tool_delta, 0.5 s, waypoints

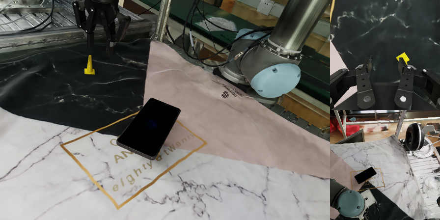R -109 260 551, 0 100 0, -94 0 34, 50. Camera 370, 13 60 79, 98 -22 0

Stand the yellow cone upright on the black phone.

R466552523500500500499
